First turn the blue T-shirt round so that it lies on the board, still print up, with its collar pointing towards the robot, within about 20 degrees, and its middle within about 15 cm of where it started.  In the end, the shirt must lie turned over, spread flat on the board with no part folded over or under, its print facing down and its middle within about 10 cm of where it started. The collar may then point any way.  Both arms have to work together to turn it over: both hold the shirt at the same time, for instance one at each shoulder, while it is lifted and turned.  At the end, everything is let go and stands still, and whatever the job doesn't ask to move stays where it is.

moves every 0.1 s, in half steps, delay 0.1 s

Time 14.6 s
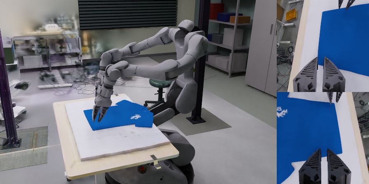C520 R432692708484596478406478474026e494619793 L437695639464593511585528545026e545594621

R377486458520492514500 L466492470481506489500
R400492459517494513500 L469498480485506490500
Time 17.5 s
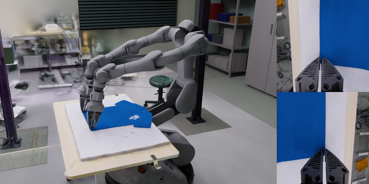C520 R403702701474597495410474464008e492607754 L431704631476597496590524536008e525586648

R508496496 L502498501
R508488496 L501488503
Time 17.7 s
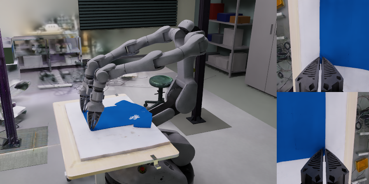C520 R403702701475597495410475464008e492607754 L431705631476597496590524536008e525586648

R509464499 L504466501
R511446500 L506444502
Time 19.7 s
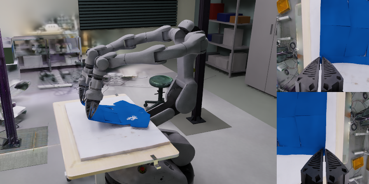C520 R401680698472596493411471465008e486598762 L427683629471596494589529535008e529573638

R448374468492500521493 L454376470493500519493e514434484
R443364470492500522493 L451370467492500521493e514430490
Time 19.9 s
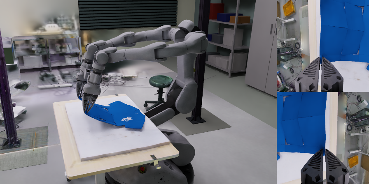C520 R397670696467594491412466466008e484593762 L423672627466594492587534534008e530569637

R439356469491500524493 L442356468491500524493
R437354470492500527493 L442354468491500524493
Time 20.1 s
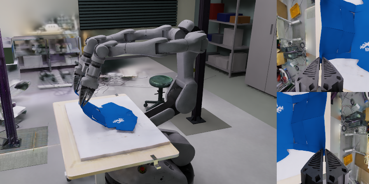C520 R392657693461591488415459467008e483588762 L418660624459591490585542533008e531562636

R437352470491500529493 L444356468491500524493
R440352467490500528493 L444356466488502526493
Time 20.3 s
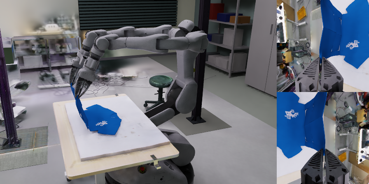C520 R386644690453587486419451468008e483583762 L412646621452587487581549532008e533557635

R443356470490500528493 L445360469488502526493
R444360473492500527493 L448364474490502526493
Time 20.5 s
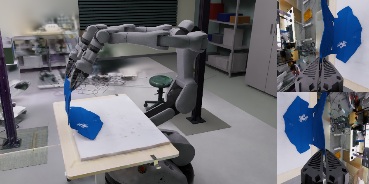C520 R381630687446582483423443470008e483579761 L406632617445582484576557530008e534553635

R447368476493500525493e506452483 L451372476491500524493
R452372474491500524493 L455382477490500520493
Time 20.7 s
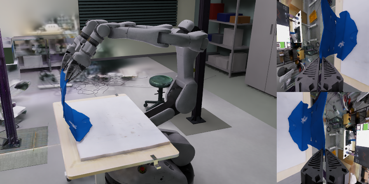C520 R376617685439577481428436472008e483575759 L401619615438576482571565528008e536549635

R459384478492500521493 L459394483491502518493
R465396480493500519493 L462400488494502517493
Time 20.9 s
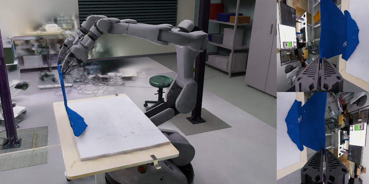C520 R372606683434572479433431474008e484571758 L396608613433571480567570526008e536546637

R470414484496498516493 L470418489495500513493
R473426488497498514493 L474430490494500511493
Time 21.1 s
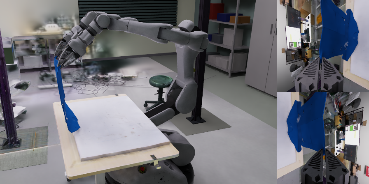C520 R369598681430568478436427476008e485568755 L393600611429567479563574525008e536544638

R478444492498500512493 L481452495495502509493
R483460494499500508493 L486466497496502505493
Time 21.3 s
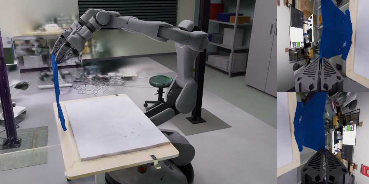C520 R366592681428565477439424477008e486566753 L391594611427565478560576524008e535543640

R493484497 L494490498
R496498499 L500506500
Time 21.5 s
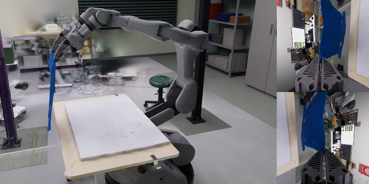C520 R365589680427564477440423477008e486565752 L389591610426563478559577523008e535542641

R505516504503500499493 L509524503501500496493
R511532511502500494493 L516538502503498493493
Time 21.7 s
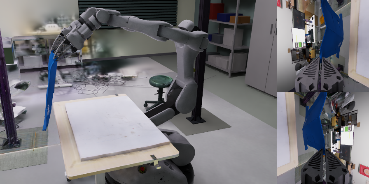C520 R366589679427564476440423476008e486566753 L389591611426563478559577522008e535542641

R524542515503500491493 L531548507504500489493
R534546519507502488493 L542554513506500485493
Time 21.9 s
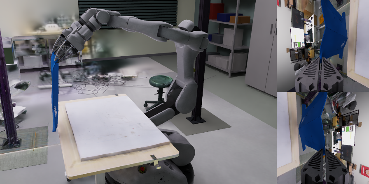C520 R368592680429566477439425476008e485566754 L391594611427565478561576523008e536543639

R549544524508502484493 L556550515507500481493
R561538525507500481493 L565544520508500479493
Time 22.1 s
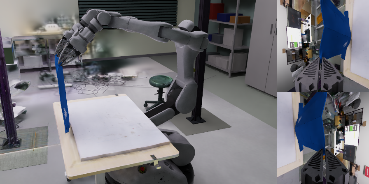C520 R372597682432570479435429474008e484567757 L396599613431569480565572525008e537543637

R574532532508500479493 L578536525508500478493
R578526538508500479493 L586532528508498478493
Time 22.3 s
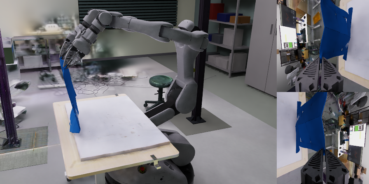C520 R379601684437576480430435472008e483566760 L403604616436575482570566527008e539542635

R586526538508500478493 L595530531509498476493e531464486
R591528542509500476493e498462546 L601532533510500474493e533460493
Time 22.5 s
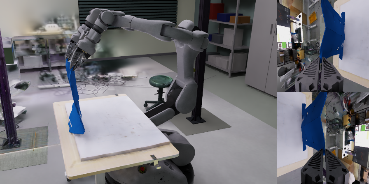C520 R388605688444581482425441470008e483565764 L412608619443581484575559529008e542540633

R597532543511500476493e500458547 L603524534509500476493
R595524544510502478493 L604534537509500476493
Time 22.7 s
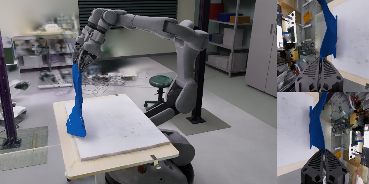C520 R398610691453587485419450468008e482562769 L423611623451586487580551531008e545537632

R600536541508502478493 L608550536508500473493
R601548544508500478493 L610556537508500473493e531474492
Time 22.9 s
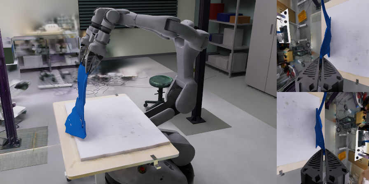C520 R409613695460591489415459467008e482559773 L433616627458590490585543532008e548535630

R601552544510500480493 L612562537509498476493e533472491
R601556544510500480493 L606552537507500481493
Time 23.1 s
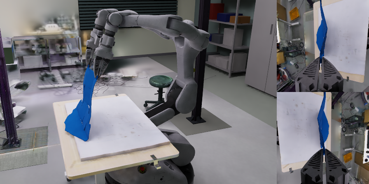C520 R417618698466594491413465466008e482557776 L443622630466594492588534533008e549534629

R604564543507500481493 L608560538507500481493
R603568545506500485493 L612572537507500481493
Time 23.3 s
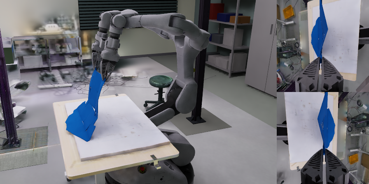C520 R431625704475597494410475464008e482557781 L456628635474596495590526534008e554532627

R605576545505502487493e502506546 L612576537506498485493e534496477
R605580544505502487493e502510541 L612580537505498487493e536496479
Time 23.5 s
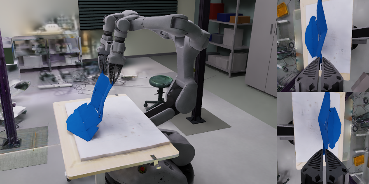C520 R442633708481598496409481464008e482558785 L468636640480598497592520535008e557533624

R599572543505500493493 L608572536503500491493
R604576543503500493493 L612576537503500491493
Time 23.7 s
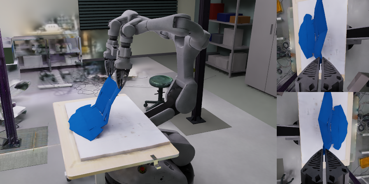C520 R450638711485599498408485464008e483558788 L476642643483599499592516536008e559532623

R611584546503500493493 L618582540503500491493
R610586548503500493493 L618584540503500493493e522532470
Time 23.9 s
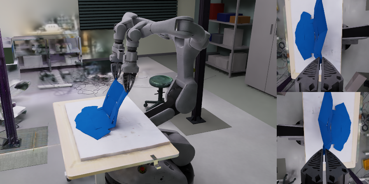C520 R464647716488599499407489464008e482562792 L489650648486599500593513536008e563535618

R599578543503500497493 L614586538503500493493e514534473
R594576539e504492512 L606582535503500493493
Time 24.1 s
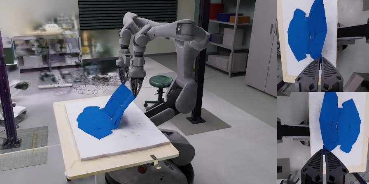C520 R475656720492600500407492464008e483563794 L501659652488599501593511536008e565539615

R585580536502498501493 L598584534502500494493
R581584530 L593592530500500494493
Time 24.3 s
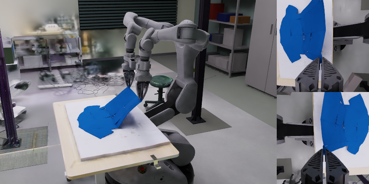C520 R484663724492600501407493464008e483563795 L510666655489599501593509536008e565543613

R569592526 L580598526500500494493e482548491
R554594520e498526499 L561594520
